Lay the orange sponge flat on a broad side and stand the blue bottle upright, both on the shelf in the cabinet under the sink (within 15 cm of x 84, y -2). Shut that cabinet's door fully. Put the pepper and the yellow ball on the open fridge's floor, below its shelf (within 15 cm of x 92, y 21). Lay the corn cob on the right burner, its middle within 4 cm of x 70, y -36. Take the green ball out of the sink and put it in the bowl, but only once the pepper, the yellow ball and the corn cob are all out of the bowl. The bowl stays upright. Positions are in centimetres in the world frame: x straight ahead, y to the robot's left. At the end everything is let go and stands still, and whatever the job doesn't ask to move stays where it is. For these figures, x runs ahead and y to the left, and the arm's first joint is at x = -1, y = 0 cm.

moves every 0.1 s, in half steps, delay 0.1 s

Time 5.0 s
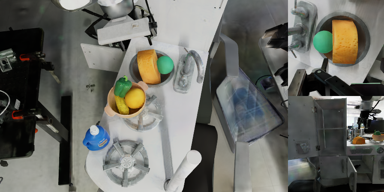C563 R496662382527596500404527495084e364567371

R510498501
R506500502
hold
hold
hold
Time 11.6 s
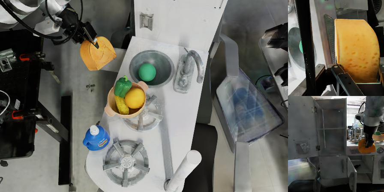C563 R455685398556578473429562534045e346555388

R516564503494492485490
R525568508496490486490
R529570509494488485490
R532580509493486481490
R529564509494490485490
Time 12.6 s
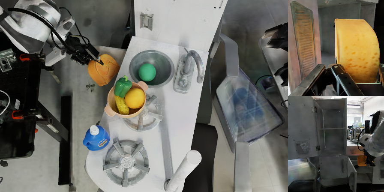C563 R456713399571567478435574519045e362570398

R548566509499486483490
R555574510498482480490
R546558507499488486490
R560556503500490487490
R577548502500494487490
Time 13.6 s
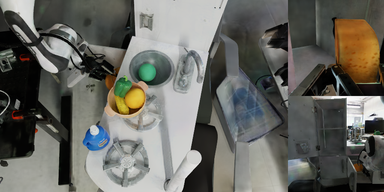C563 R473735397581557486444582509045e377594398

R609522495502502473490
R615520495503504471490
R605516494502504473490
R608514497505504473490
R608510497505504473490
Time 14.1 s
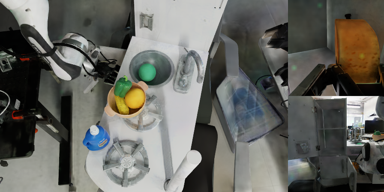C563 R488739396587546485455589510045e382605397

R600508496505504475490e514586496
R592506497505504478490e510582498
R584502497506504481490
R574500499503504484490
R564498499503504487490
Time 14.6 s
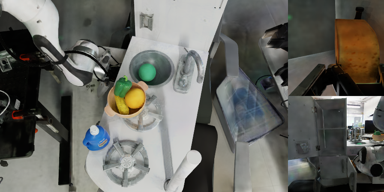C563 R501742395592537485465593513045e384618396

R555496497502504488490
R543496492502506491490e499540504
R536496491502506494490e498536506
R533498492502506494490
R533498499501504496490
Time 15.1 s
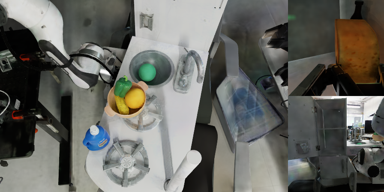C563 R507743394593533485469594514045e384625395

R534500500
R530500499
R525496498
R521494497
R517492496501504498521
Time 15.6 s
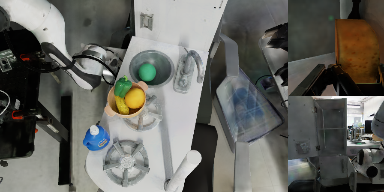C563 R510744395594532485470594515045e384629395

R515490494501504498521
R514490493501504498521
R512492495501504498515
R508496496498502499507
R504500498
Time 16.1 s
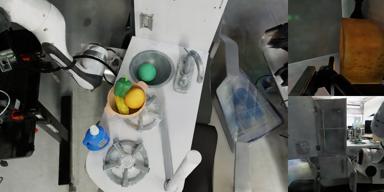C563 R512743394594531484472594517066e384630395

R500502497
hold
hold
hold
hold
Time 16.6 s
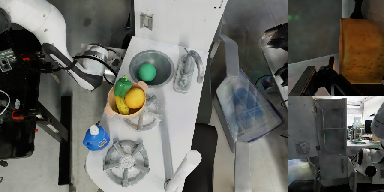C563 R512743394594531484471595515066e384631395

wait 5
R490494502
R478492505500500503500
R457488508500500506500
R436484511498500509500
R417476514498498512500
R406468515498498512500
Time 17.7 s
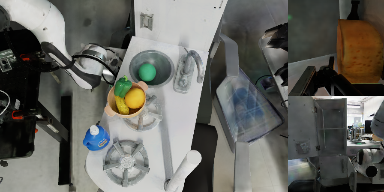C563 R508744395593534484468594514066e384626397

R393462512498498514500e477384549
R384458507499498517500e471376546
R401460503498498514500
R396460499499498520500
R390460494499498523500
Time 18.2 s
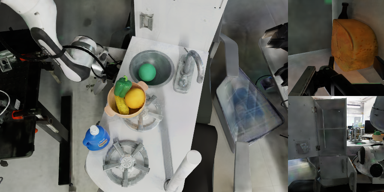C563 R494741397589542484459591510066e381613402

R391462492498496524500
R382438494492496525500
R374416498487492525500
R373384495475490521500
R400400494480492514500
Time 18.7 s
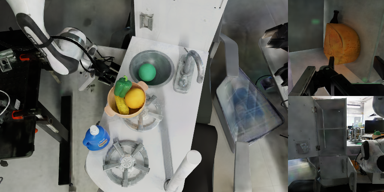C563 R480736396584552483448585505066e377600405

R401386487474494512500
R407382477467492511500
R408370464457490511500e412374499
R411362459453488510500e406372491
R413360458451488511500
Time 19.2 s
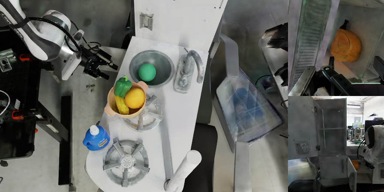C563 R469717394582553477443581484066e366581408

R416364447450488510500
R421368441450490513500
R426378430450492513500
R434384420450496513500
R443394407452498514500
